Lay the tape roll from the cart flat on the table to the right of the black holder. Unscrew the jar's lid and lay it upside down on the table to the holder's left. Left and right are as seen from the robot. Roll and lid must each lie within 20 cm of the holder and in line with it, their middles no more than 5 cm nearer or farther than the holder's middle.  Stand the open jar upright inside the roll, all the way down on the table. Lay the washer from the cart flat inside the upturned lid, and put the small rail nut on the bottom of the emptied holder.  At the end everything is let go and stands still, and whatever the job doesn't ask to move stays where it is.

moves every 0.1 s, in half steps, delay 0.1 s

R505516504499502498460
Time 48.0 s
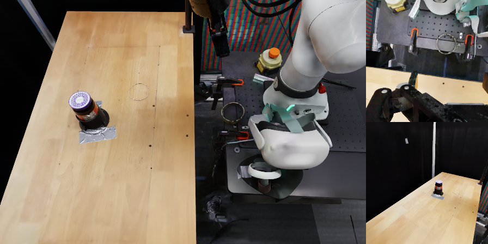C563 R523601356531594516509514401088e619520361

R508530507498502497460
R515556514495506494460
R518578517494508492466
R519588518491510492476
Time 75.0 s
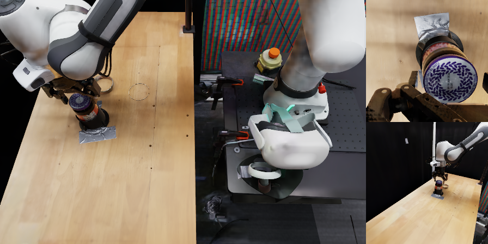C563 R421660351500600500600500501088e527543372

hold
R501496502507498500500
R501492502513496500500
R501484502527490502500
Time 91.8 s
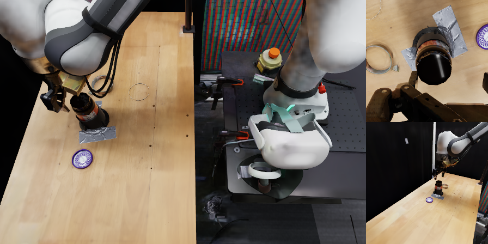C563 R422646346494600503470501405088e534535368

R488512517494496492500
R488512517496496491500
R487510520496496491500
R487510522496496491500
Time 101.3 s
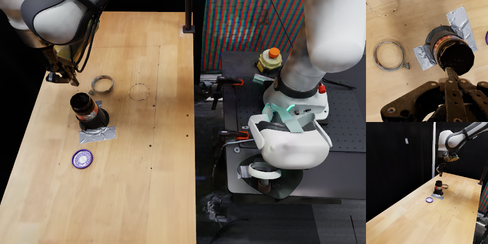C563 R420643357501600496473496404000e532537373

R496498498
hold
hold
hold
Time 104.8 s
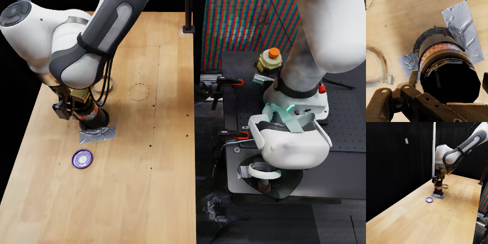C563 R419666350499600499474499403087e524546369

R504508505
R505508504
R504506502
R503504500
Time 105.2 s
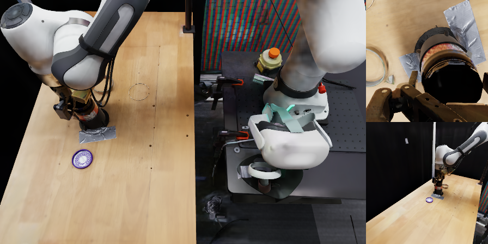C563 R419666350499600501474500403087e524546369

hold
hold
hold
hold
R500498500500500500460
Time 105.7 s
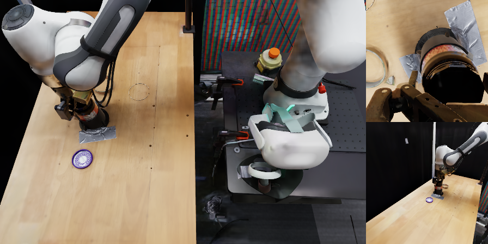C563 R419667350499600501474501403087e524546369

R500498500500500500460
R500498500500500500460
R500500500499500498460
R499500498497500500460
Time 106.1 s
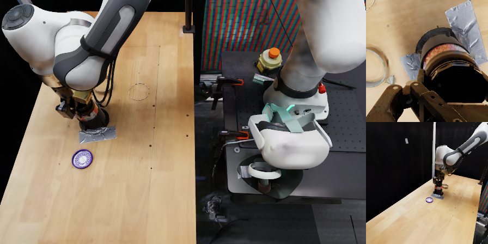C563 R419667351499600501474501403071e524546369

R499500498497500500460
R500500497497500500460
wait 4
R499486498
R499472498
R499458498
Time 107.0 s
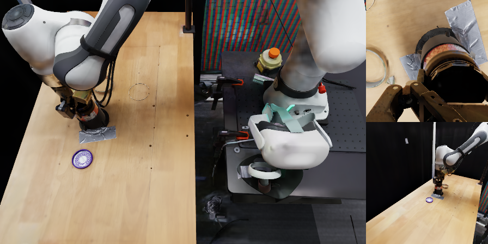C563 R419667351499600501474501403071e524546370

R499444498
R500444497
R500446497
R500454497
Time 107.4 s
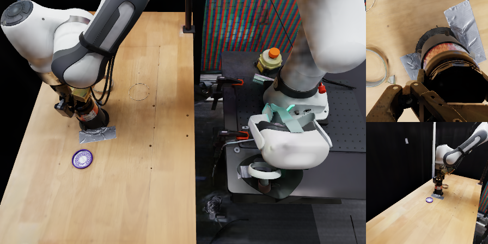C563 R419665351499600500473500404071e525545370

R502460496
R503464498
R502470499
R502478499
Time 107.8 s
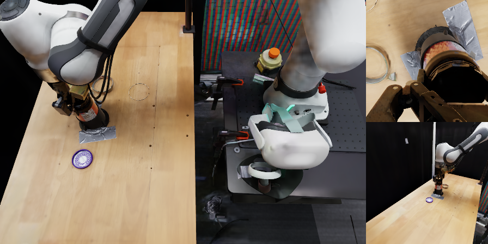C563 R419662351499600500474500403071e526544370

R502490499
hold
R503506500
R503508500
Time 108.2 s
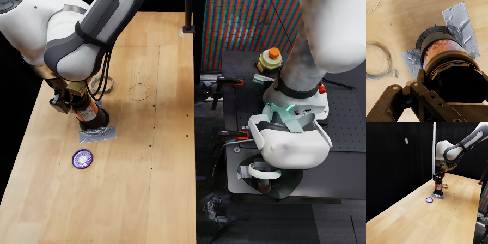C563 R419659350499600500475500403071e527542370

R503508500
R501490502
R501474502
R501442502
R501412504
R504406525496500501490
R505410544491500504490
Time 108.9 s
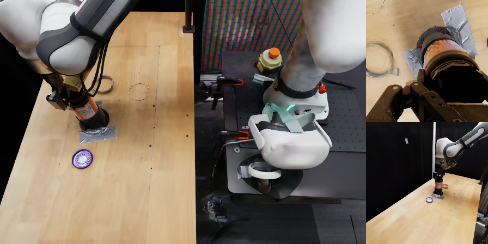C563 R419653351500600499475499403071e529541370

R508442574485500506490
R511472594480500507490
R518496607476500508490
R515506584483502508490
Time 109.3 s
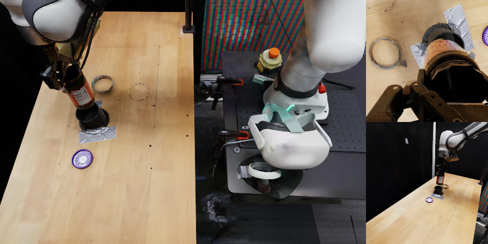C563 R420643359499599490475490404071e533537374

R510508580483502510490
R507504575482502513490
R506502581478502514490
R503500570484502512490
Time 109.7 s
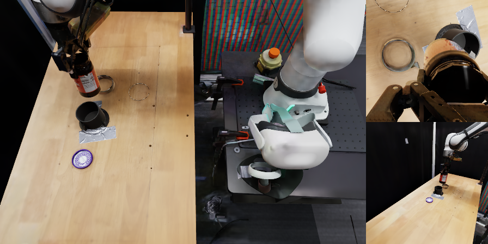C563 R422645372497598478475478406071e535536381

R503512578487502512490
R502524576488502511490
R501532572488502511490
R496532558492504509490
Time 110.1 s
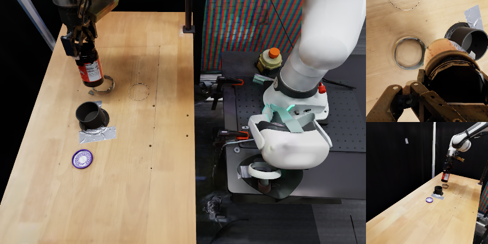C563 R424645383494595469477469408071e537536387

R492540546496504508490
R487544532499504506490
R485544524500504507490
R483540520502504506490
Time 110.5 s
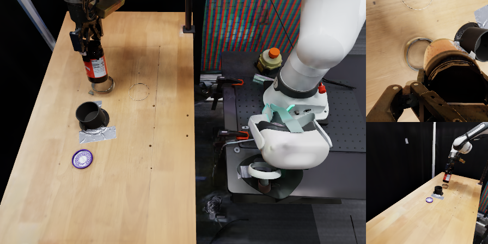C563 R426650389494594466477465409071e537538390

R484534522502506506490
R485528524502506506490
R486524521504504505490
R484524519504504505490
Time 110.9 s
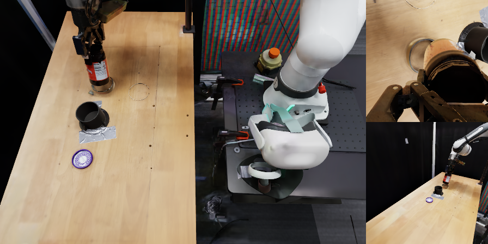C563 R426655390493594465477465409071e535540392

R485526516505504506490
R483528518505504506490
R485524516505504506490
R486518515504504505490
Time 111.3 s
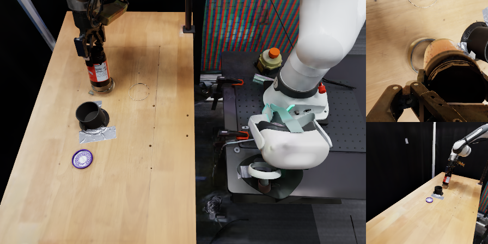C563 R425657390493593465477464409071e534541392

R486514515504504505490
R486510515504504505490
R485508516505506506490
R485508516505506506490
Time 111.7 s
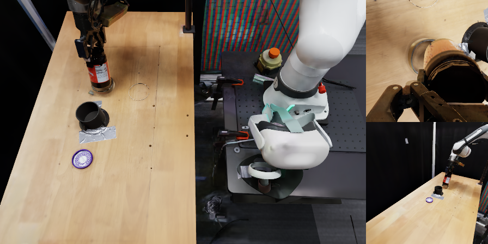C563 R425658390493593465477464409071e534542393

R491508514505504504490
R497508510
R501504504
R501502502
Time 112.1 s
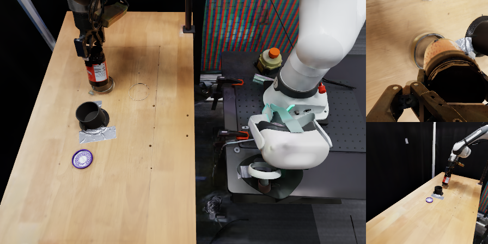C563 R424659392490594466477465409071e534542393

hold
hold
hold
hold
hold
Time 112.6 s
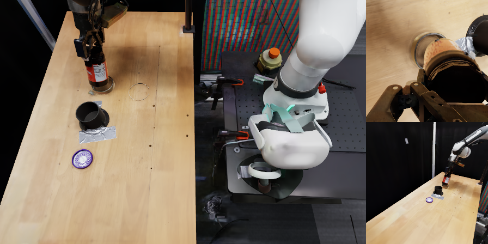C563 R423659392490594467477465409071e534542393

R502498503
R502498503
R502498503
hold
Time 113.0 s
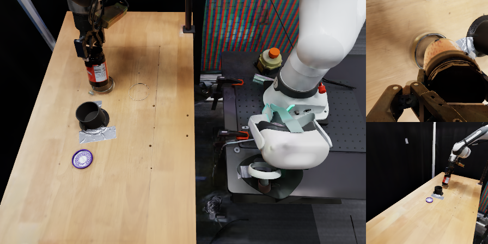C563 R423659392490594467476466409071e533542393

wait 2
R502508499
R502520499
R503526500
R502530503
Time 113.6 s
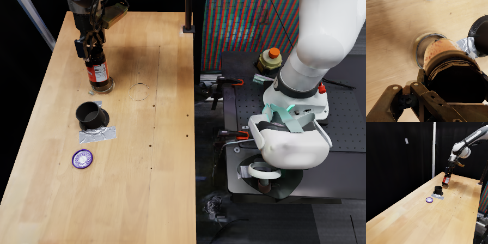C563 R424660392490594468476466409071e533542393

R500526507
R500522513
R499518518
R500516523
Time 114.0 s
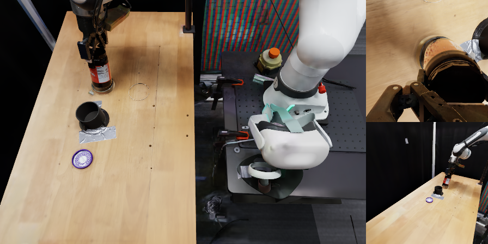C563 R425662394491594468475467409071e533543393

R497514520504498499490
R496512515509498498490
R493510500519498496490
R490508487528498494490
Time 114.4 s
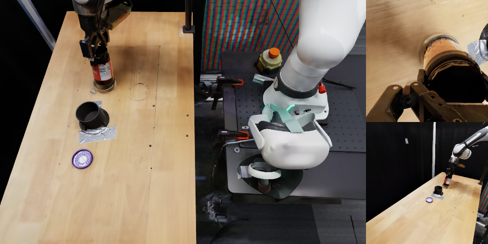C563 R426663397492595471475470408071e533543392

R487506472536498491490
R486504465538500491490
R490502473530500493490
R491506482524500495490
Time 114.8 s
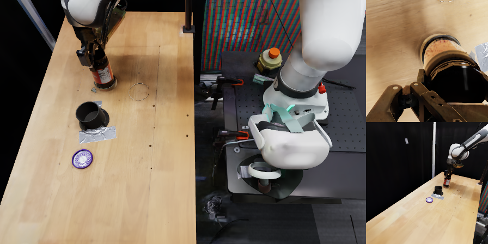C563 R425665393496599488475488404071e531542386

R494510495518500494490
R495514504516500495490
R495514504512500496490
R494518502506500498490
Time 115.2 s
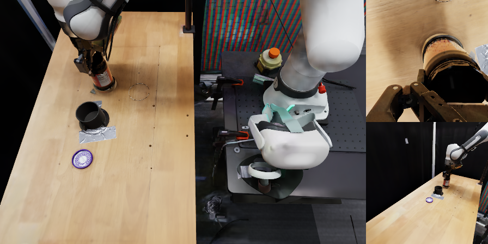C563 R424665390498600499474498403071e529542381

R494522502
R494522505
R494524505
R494524505
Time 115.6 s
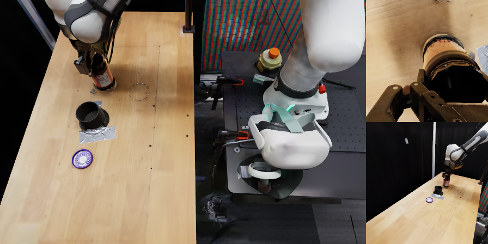C563 R424666390498600500474500403071e529542380

R494522502
R493520500
R493518500
R493516500
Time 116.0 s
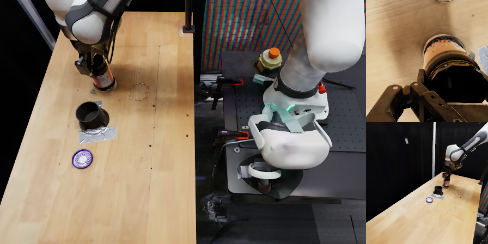C563 R424667390498600500474500403071e529543380

R494516502
R492514503
R492512503
R491506502
R496506501
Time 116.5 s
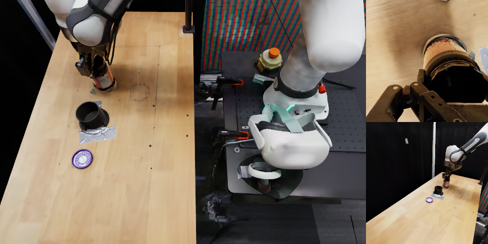C563 R424668390498600500474500403071e528543380

R497506500
R500504500
R503504500
R504504499
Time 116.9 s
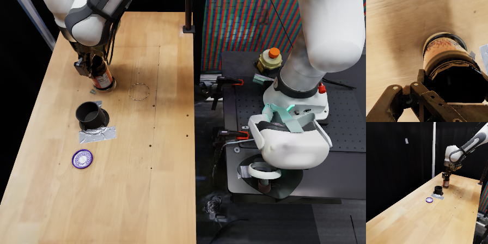C563 R423668391498600501474500403071e527544380

R504504499
R504504499
R504504499
R504504499
R504504499
R504504499
R504504499
R504504499
R504504499
R504504499
R504504499
R504504499
R504504499500500497517
R504504499500500497517
R504504499500500497517
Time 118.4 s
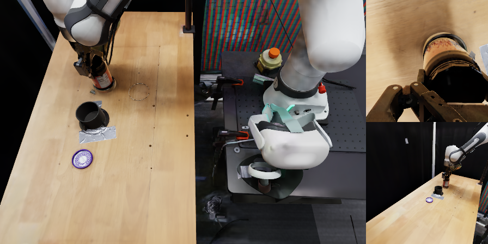C563 R423668390499600501474500403073e527544380

R500502500500500500512
R494492502
R491484502
R491484502
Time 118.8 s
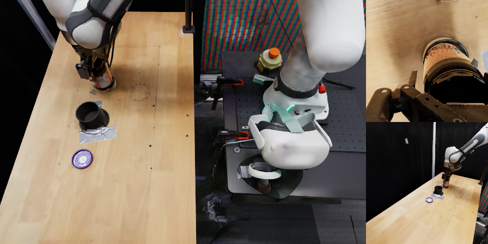C563 R424670390501600500474500403088e526545380

R496488501
R500492500
R504494499
R504496499
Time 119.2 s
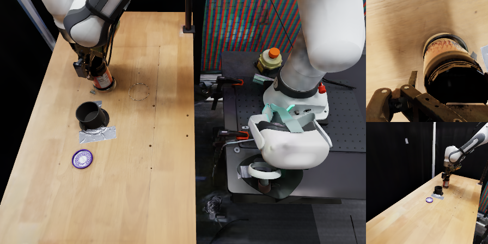C563 R423669391499600500474500403088e527545380

R506496498
R506480498
R506464498
R508422497
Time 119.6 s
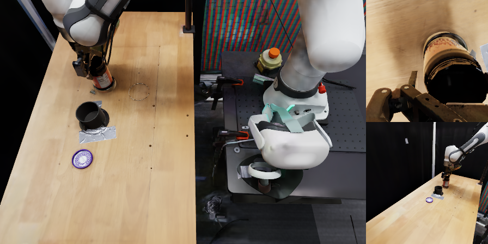C563 R422668391499600501474500403088e527544380

R510386497
R533384478500494493500
R556396458499488488500
R574438439498484484500
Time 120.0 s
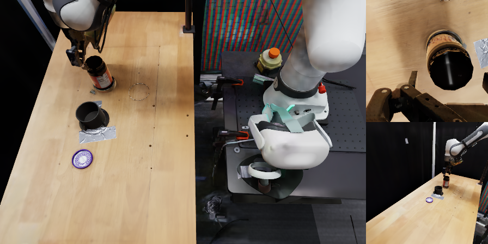C563 R424653391500600503475502403088e532539378

R588474431500482483500
R594500432501482482500
R577508449501486484500
R575506453501484484500
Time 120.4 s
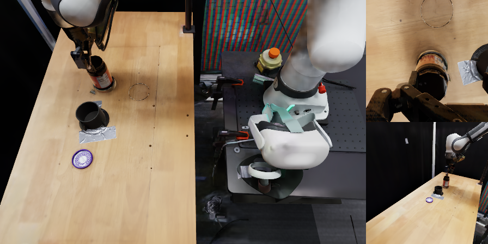C563 R434647381508600503484505401088e538533374

R576502455502482483500
R584500449502480483500
R569498458503484488500
R572500456503484488460
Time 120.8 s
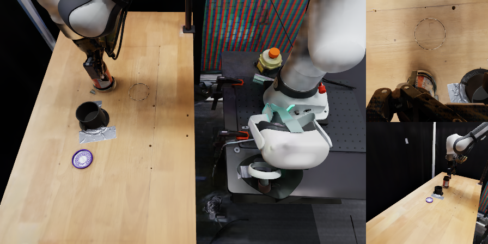C563 R444648374516599505492506401088e541530372

R576500455504482485460
R584504449505480484460
R567502460503484488460
R569504458503484488464
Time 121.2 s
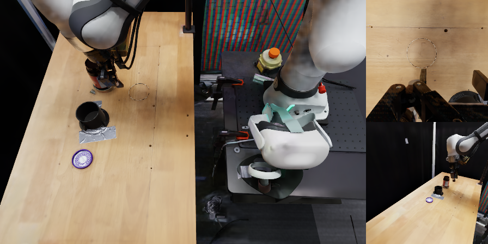C563 R454649366522597508500508400061e545527369

R573506457504482485474
R580510453505480484484
R564508459503484488493
R566510458503484488500
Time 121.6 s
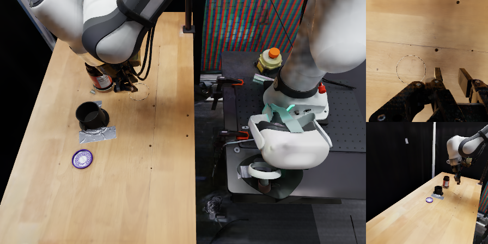C563 R464650359529595512509509401030e547526366

R570510457502484486500
R577512452504482485500
R561510462503484488500
R564510459503482488500
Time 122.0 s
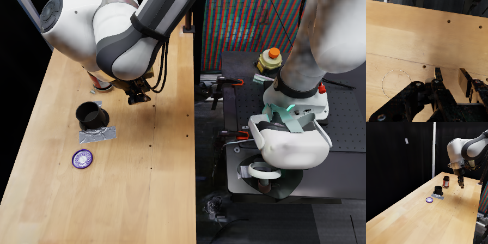C563 R474653352535593515517510402030e549525364

R568510457505482486500
R574512452504482485500
R560508460503484488500
R562508459503484488500
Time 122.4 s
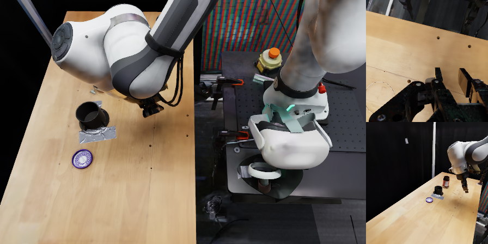C563 R483655345540590520526509404030e550524362

R565508456503484488500
R573510450504482485500
R560508460503486488500
R562510456503486488500
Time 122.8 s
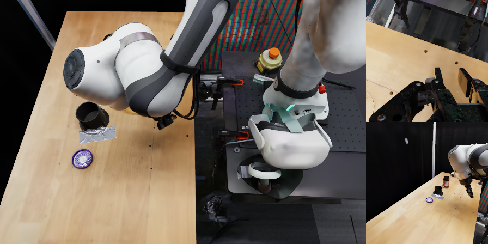C563 R493657339544586525535509407030e550524359

R565512454502486486500
R572514446504484485500
R560514453503488488500
R562516449502488486500
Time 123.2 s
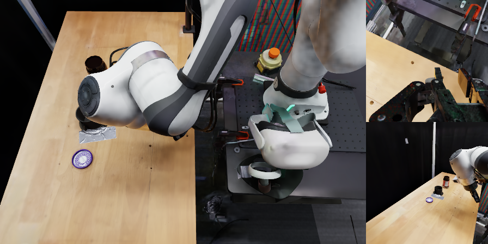C563 R503658333547583530544508410030e551524357

R565518446502488483500
R572520439504488482500
R559518446502492486500
R562520443501492484500
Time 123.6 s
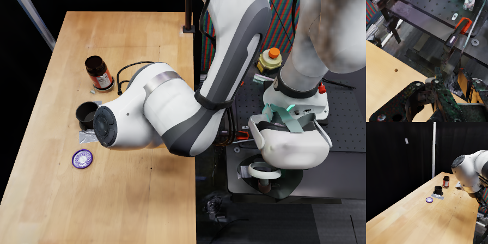C563 R512660326550579537552507415030e550525354

R568520441502492483500
R576520435503490480500
R562518443502492483500
R566528451502494486500
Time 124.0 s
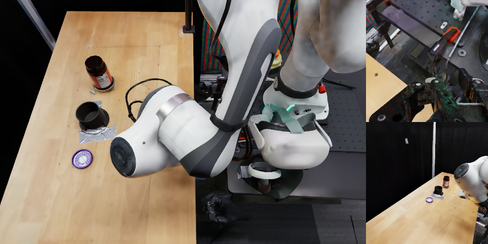C563 R521662320552574542559504419030e547527350

R569536458502496486500
R566540465502496486500
R563550480500500490500
R554554492500502493500
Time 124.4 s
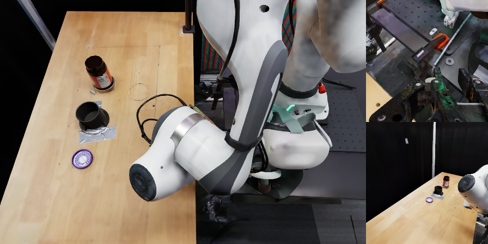C563 R530667316554570547564502423030e545530347

R543556500498504497500
R534552502
R526546501
R517538500
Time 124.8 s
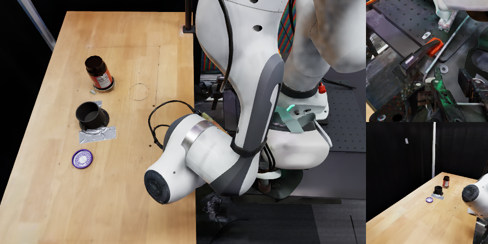C563 R538673317556568547564500424030e542532346

R510534500
R506530498
R506530498
R506530498
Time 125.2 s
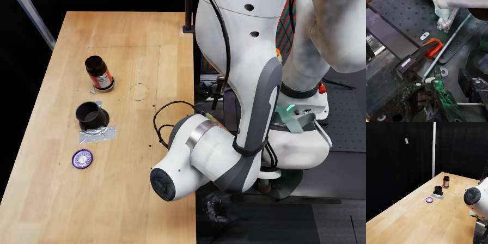C563 R540676319557568547564499423030e541533346

R506530498
R506528498
R504524495
R500520493
